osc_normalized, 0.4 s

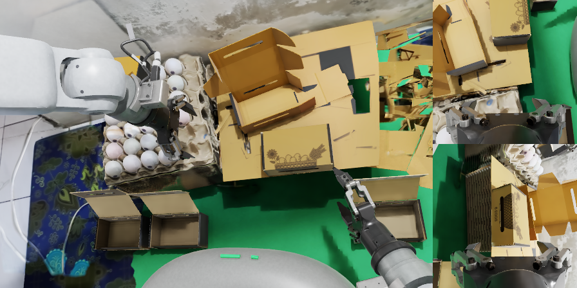R 341 -182 239, 74 47 -47, 51 6 86, 97. L 435 116 292, 7 -17 -98, -100 -5 -6, 96. Camera 161 -203 1006, 32 33 -89, 10 -94 -32

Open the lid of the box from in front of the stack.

[0.036, 0.120, -0.046, 0.000, 0.000, 0.000, -1.00, 0.131, 0.327, 0.044, 0.027, -0.009, -0.016, -1.00]
